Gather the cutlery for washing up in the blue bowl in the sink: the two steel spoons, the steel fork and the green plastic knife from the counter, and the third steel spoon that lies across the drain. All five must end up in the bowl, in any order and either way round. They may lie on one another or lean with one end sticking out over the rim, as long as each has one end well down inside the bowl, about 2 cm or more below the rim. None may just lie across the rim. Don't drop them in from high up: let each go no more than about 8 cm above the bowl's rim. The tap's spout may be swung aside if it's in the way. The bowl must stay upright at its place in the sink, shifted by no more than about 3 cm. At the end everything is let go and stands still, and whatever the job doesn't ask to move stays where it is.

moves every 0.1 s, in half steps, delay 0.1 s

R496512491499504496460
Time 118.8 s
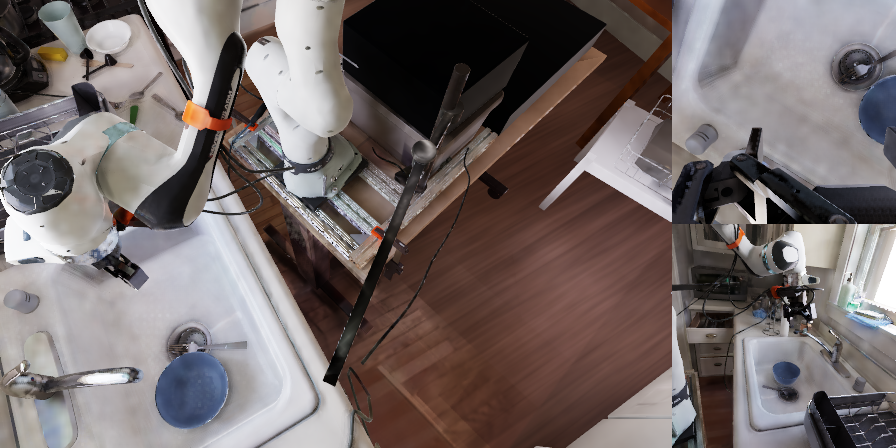C565 R402675309474596507583526450087e487572395

R494526482498506493460
R485560455494516484460
R475590428490526475460
R465620394488534468467
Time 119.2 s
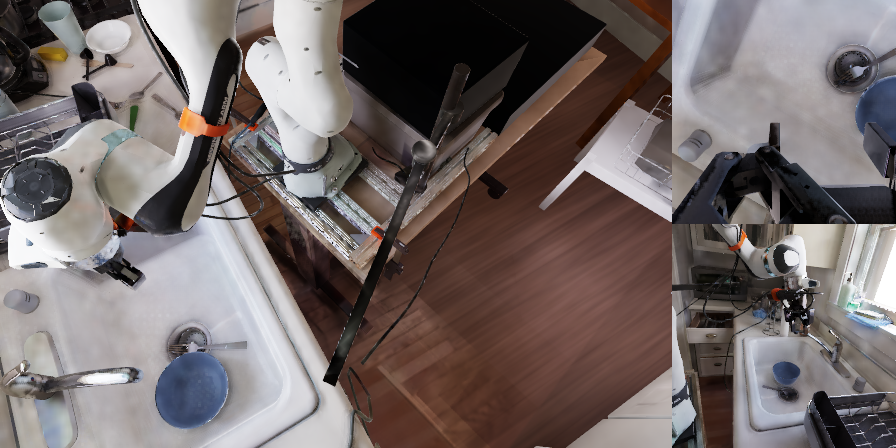C565 R403680308478597507582523448059e484573391

R459640372485540463477
R465630361486536467487
R476612360488532474500
R493570368492526483500
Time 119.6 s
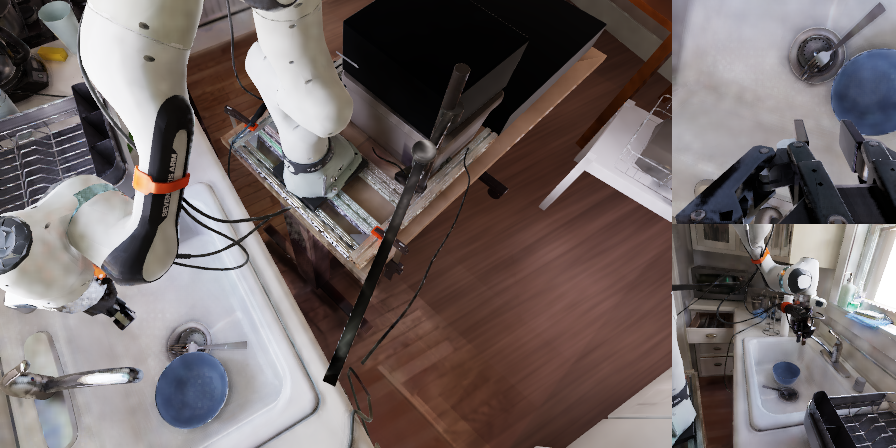C565 R400698293494600503575506434030e468576376

R512534373494520490500
R521506379495518495500
R523494386497516497500
R517492393499516498500
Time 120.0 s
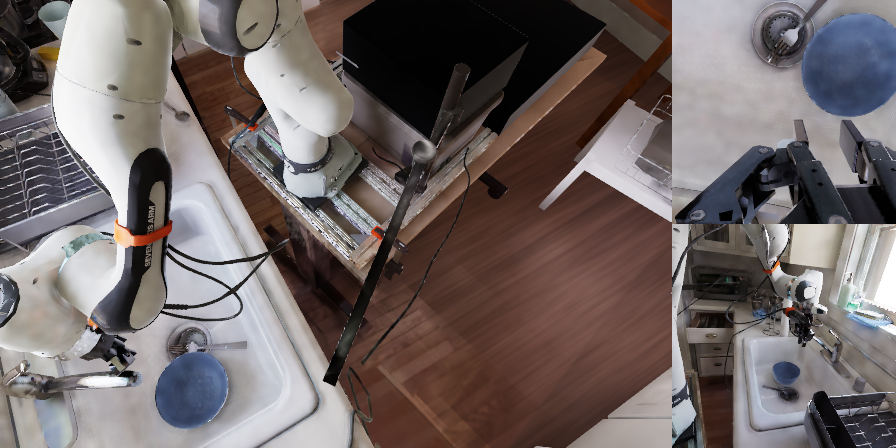C565 R401705277499600500569501428031e459583365

R509494399501514496500
R501498401503514497500
R492500401505514497500
R484502401505514497500
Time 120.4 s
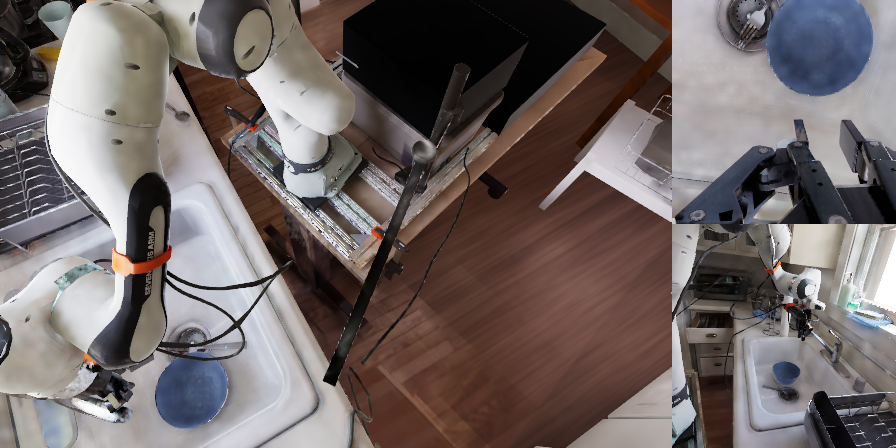C565 R404704263500600498565499424031e456587358

R476502401504514499500
R474504417506512500500
R474504433506510501500
R478502457506506501500
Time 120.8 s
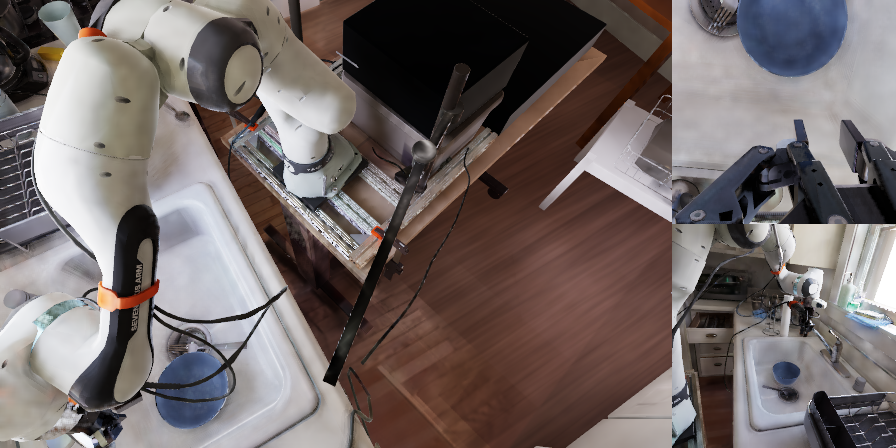C565 R403704250501600498561498421031e453593351

R481500477506504501500
R486498488506504501500
R489496495506504501500
R490496498506504501500
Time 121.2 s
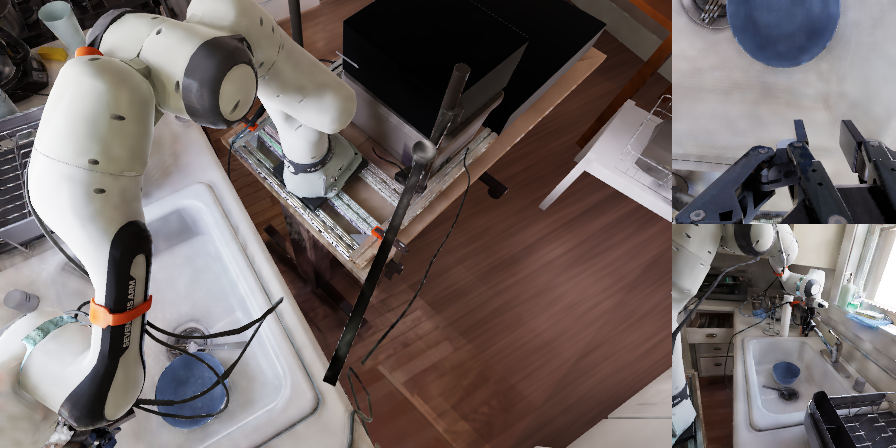C565 R401705246501600498560498420031e451596348

R492496500505504503500
R492496498
R496498499
hold
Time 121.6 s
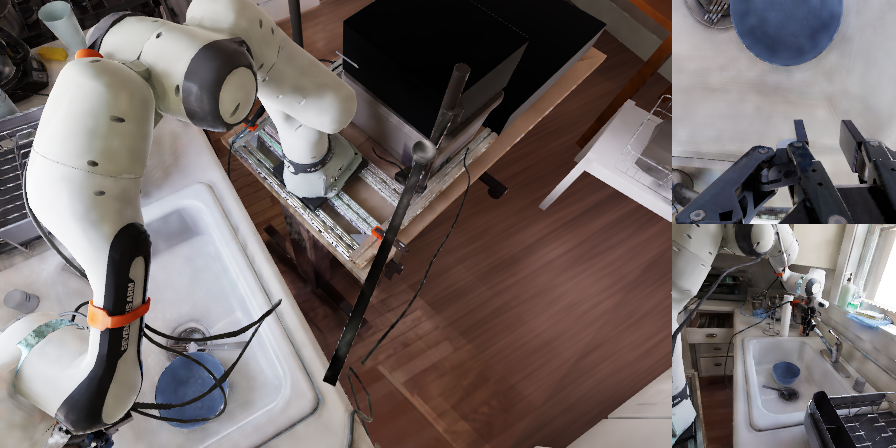C565 R400705246500600500559500419031e451597347

hold
hold
hold
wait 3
R503500513500500498490
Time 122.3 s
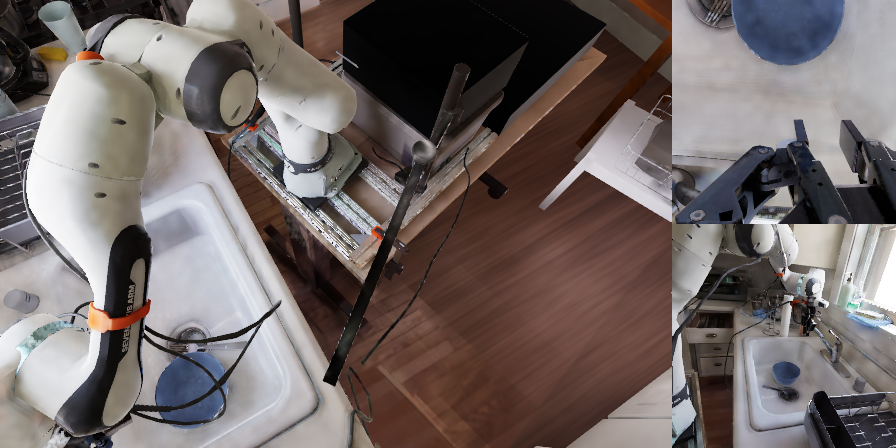C565 R400705246500600500558500419031e451597347

R506500526499500498490
R513512563501506490493
R520522600502512484500
R521550635504524470500
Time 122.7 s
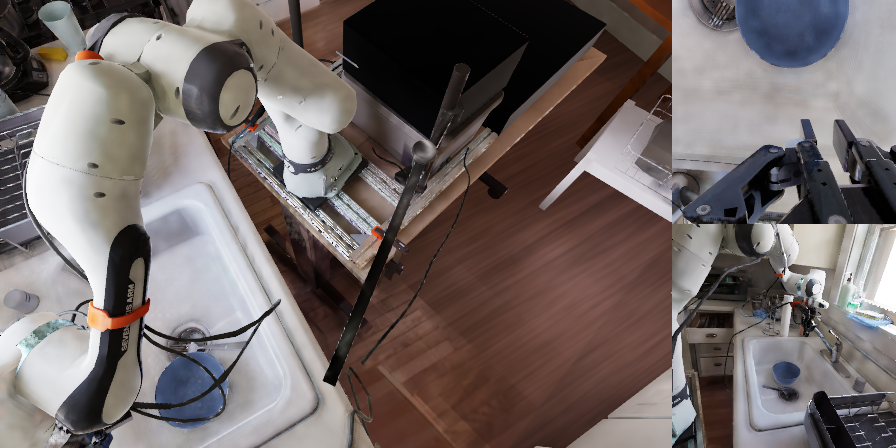C565 R400706249501600502557501418021e450597347

R521572658502534461500
R515598661501542455500
R510614655499546454500
R504628639497548454500
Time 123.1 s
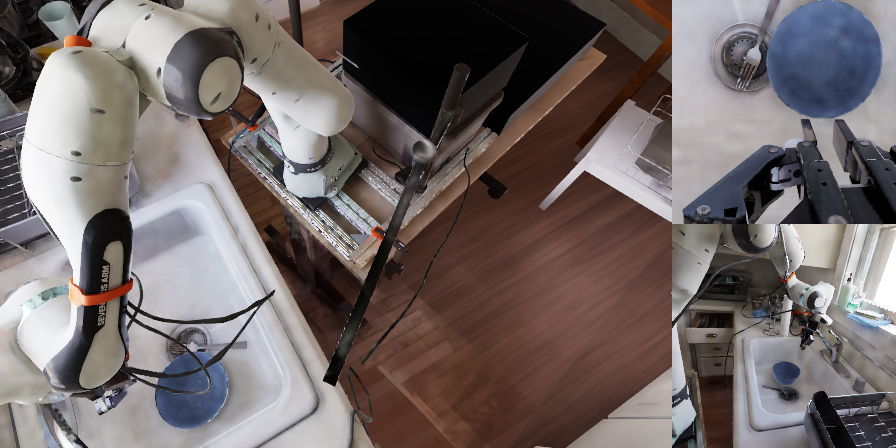C565 R400719270520598505540497409021e446596353

R500640620497550456500
R503656600493556455500
R506668582492560452500
R520666553489558456500
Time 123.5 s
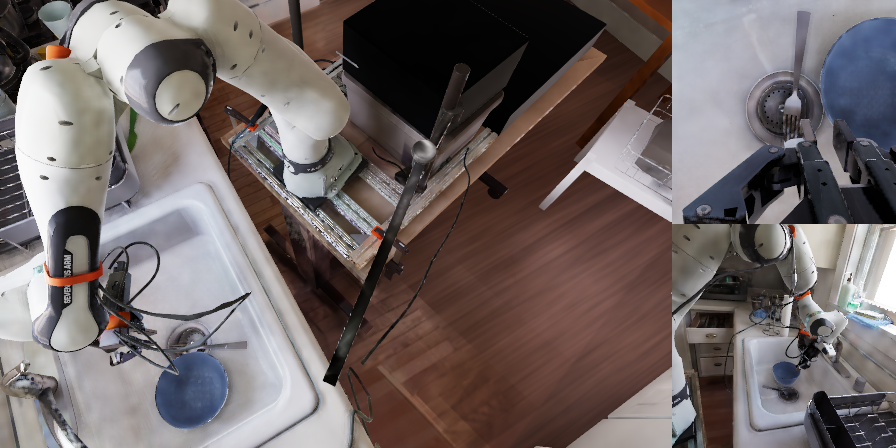C565 R400739291544590499513493401021e435602356

R530658528486556457500
R538628495485542469500
R542602472485532478500
R533564459486520488500
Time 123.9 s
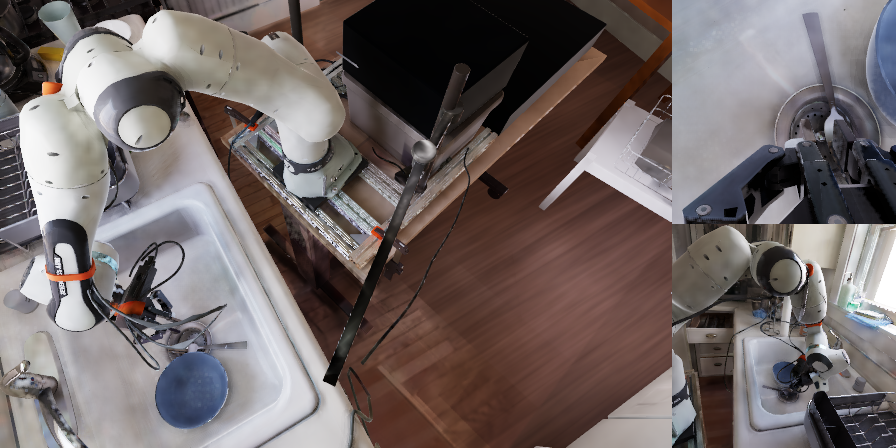C565 R405762300560579485486492401021e422616357

R524538456488512497500
R509514465489508501500
R499500473491508502500
R494496482491508502500
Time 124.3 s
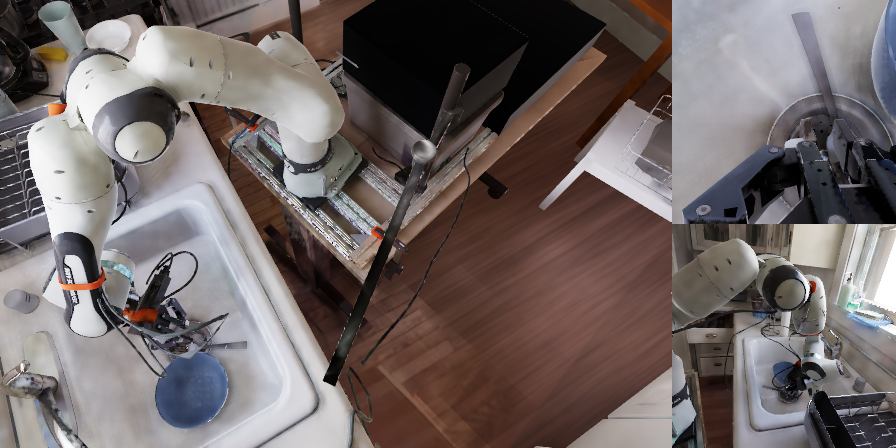C565 R410770296563576481481491402021e419623356

R494496484491508502500
R495496486493506502500
R497496489493506502500
R498498491493504502500
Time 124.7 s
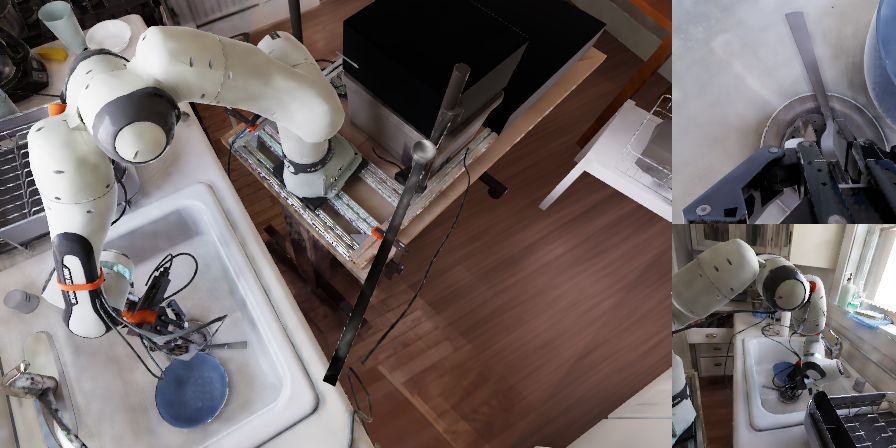C565 R409770295562576480480490403021e419623356

R501498496494504500500
hold
R505500505
R505500505
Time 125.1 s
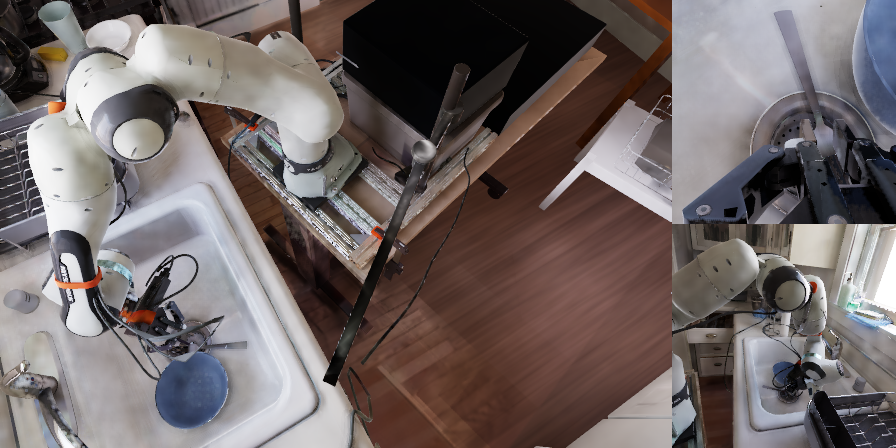C565 R409769294561575476478487403021e419623357

R503500503
R502498500
hold
hold
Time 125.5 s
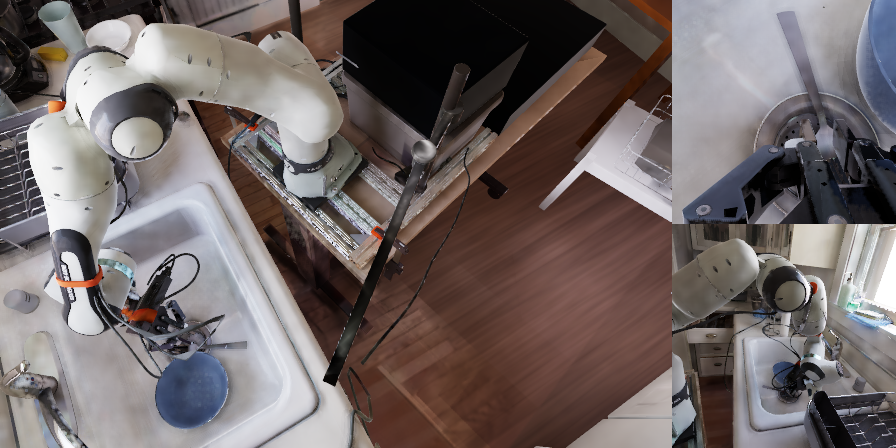C565 R409770294561575476478487403021e418623358

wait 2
R502500499500500498500
R507504496499500496500
R512510493500500494500
R517518490498502491500
R524524488498500491500
R526530488498500491500
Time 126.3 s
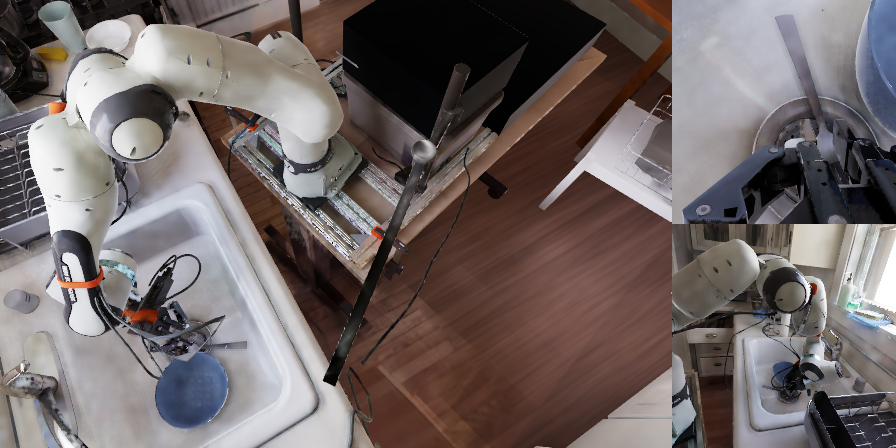C565 R411770294562574475477487403021e418623358

R520528487500500494500
R512526486
R504522485
R502522484
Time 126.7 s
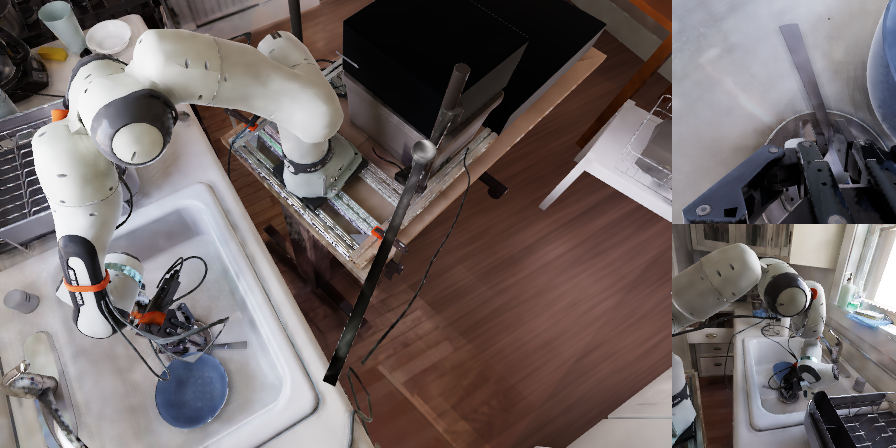C565 R415773294564572476477488403021e418625357

R500520484
R500520485
R500520485
R500520485
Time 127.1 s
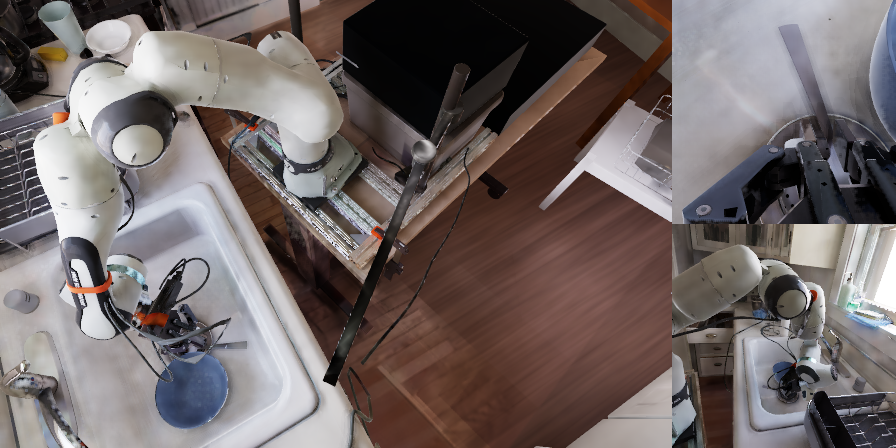C565 R416774293564572475477488404021e417626357

R500520485
R497522487
R495522486
R495522488
